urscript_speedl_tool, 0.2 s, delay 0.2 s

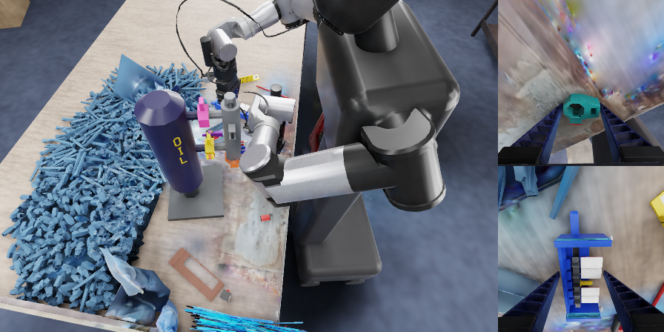R -73 858 847, 0 100 0, 45 0 89, 76. L 76 873 561, -1 100 -1, 72 1 69, 65. Camera 887, 0 85 53, 100 0 0

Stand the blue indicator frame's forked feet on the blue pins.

speedl(in_tool([0.002, 0.002, -0.005, -0.01, 0.00, -0.01]), a=5) # right
rq_move(198) # right
speedl(in_tool([0.000, 0.000, 0.000, 0.00, 0.00, 0.00]), a=5) # left
rq_move(95) # left
